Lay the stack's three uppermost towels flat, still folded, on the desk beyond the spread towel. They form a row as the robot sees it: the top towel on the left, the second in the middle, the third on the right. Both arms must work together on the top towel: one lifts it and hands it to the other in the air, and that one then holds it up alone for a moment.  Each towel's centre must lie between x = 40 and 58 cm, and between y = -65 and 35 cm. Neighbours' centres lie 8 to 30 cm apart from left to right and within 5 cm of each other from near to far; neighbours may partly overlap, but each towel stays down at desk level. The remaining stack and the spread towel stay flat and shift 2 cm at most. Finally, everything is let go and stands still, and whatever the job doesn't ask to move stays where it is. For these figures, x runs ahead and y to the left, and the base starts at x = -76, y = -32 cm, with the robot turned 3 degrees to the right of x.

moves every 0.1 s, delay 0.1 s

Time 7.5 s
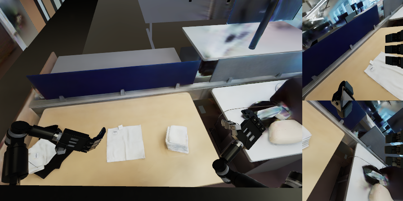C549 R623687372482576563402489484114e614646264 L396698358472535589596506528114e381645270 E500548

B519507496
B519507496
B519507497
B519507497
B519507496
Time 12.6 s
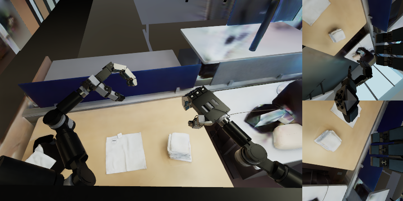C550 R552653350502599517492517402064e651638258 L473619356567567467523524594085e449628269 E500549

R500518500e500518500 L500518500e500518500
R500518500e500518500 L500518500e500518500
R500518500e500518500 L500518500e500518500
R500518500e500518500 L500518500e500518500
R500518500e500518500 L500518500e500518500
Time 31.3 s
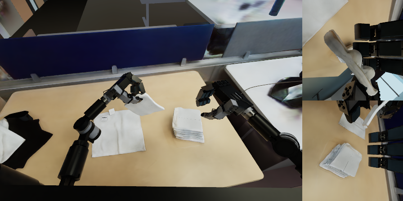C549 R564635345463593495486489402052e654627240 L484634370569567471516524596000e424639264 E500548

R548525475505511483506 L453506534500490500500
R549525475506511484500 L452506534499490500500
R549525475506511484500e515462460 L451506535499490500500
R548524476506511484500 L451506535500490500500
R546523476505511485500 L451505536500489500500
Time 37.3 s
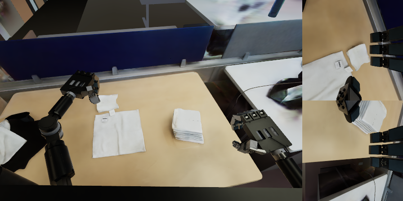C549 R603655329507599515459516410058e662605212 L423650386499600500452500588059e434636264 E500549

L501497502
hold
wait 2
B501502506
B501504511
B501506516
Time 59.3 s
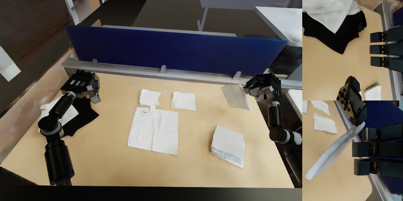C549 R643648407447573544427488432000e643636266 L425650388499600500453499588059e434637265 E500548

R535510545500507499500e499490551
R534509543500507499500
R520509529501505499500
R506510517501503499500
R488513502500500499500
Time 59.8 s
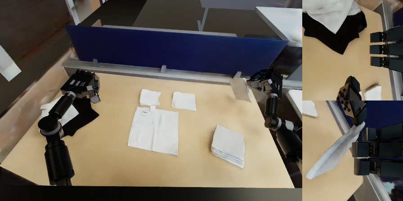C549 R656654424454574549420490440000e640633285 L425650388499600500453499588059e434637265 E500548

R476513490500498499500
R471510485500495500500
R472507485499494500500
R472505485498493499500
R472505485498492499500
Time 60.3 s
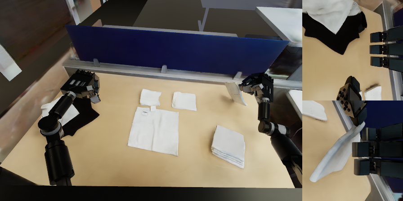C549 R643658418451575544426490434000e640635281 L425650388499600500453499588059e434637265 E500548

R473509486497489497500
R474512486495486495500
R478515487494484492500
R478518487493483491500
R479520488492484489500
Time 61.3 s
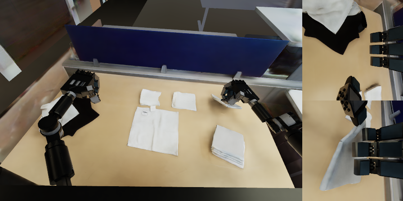C549 R617679404469595497467487406000e656626283 L425650388499600500453499588059e434637265 E500548

R492531496495490482500
R494530498497492485500
R496529498499495488500
R498526499501496491500
R498519499500497495500e493502508
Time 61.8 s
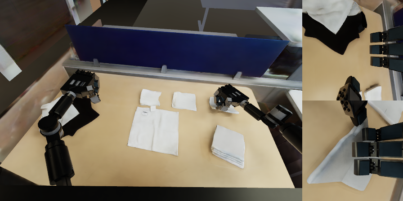C549 R615694402495599490476489403000e655624289 L425650388499600500453499588059e434637265 E500548

R498512500500499496500e497500506
R499503500500500499514
R500499499500500500508
R502496498500500500517
R502494496500500500515
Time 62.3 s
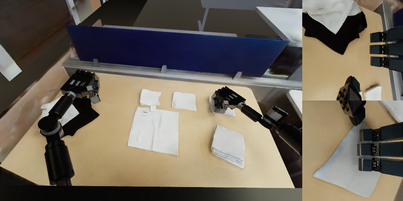C549 R614696402498599490478490403020e655623290 L425650388499600500453499588059e434637265 E500548

R504484494500500500519
R503474493500500500513
R504460490500500499513
R504450487500500499508
R508451479502505499507
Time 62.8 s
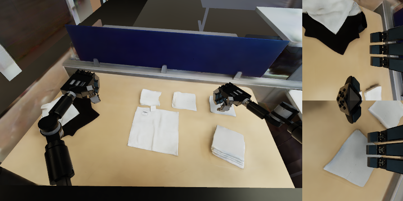C549 R614680397498599489478489403050e666617282 L425650388499600500453499588059e434637265 E500548

R510454473503509498500
R506463466502511499500
R506479475501508499500
R507482468501509500500
R509470462503512499506
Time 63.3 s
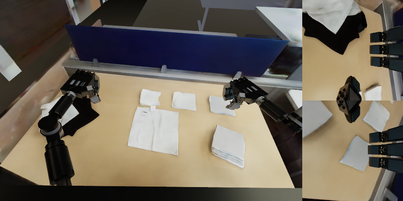C549 R618660384500600496462496408054e673613263 L425650388499600500453499588059e434637265 E500548

R509467456503514499506
R509478467502511498500e484513455
R505486478501507499500e486511470
R501494489500503501500
R500499497
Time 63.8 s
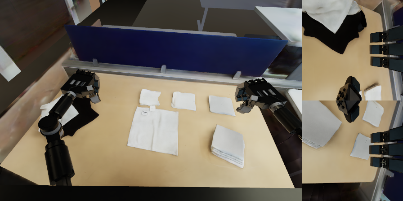C549 R620648369500600500448500414059e668617245 L425650388499600500453499588059e434637265 E500548

hold
hold
hold
hold
hold
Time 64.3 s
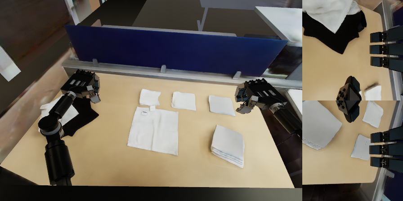C549 R620649369500600499448500414059e668618244 L425650388499600500453499588059e434637265 E500548

hold
hold
hold
hold
hold
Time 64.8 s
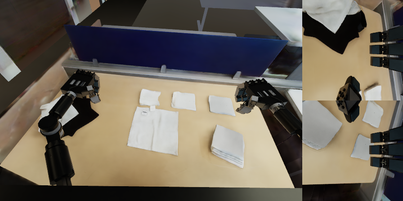C549 R620649369500600499448500414059e668618244 L425650388499600500453499588059e434637265 E500548

hold
hold
hold
hold
hold
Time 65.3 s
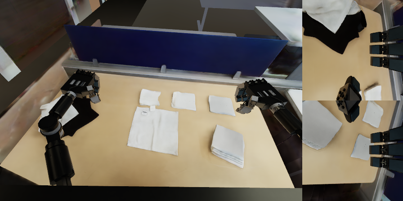C549 R620649369500600499448500414059e668618244 L425650388499600500453499588059e434637265 E500548

done
